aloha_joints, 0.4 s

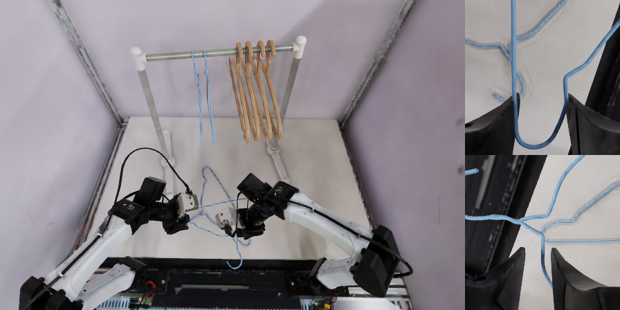R joints 50 82 67 -59 -32 -56, 130 -48 160, -25 52 -81, 93 37 -5, 27. L joints -23 58 41 -43 32 40, 180 153 131, 19 -67 -72, -96 -29 1, 47. Camera -116 -4 958, 57 0 -82, 1 -100 1
[-0.410, 1.009, 0.717, -0.745, 0.558, 0.706, 0.55, 0.879, 1.424, 1.166, -1.024, -0.561, -0.977, 0.32]

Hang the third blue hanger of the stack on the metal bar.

[-0.274, 0.994, 0.708, -0.772, 0.671, 0.722, 0.05, 0.768, 1.256, 1.203, -1.211, -0.539, -0.959, 0.32]
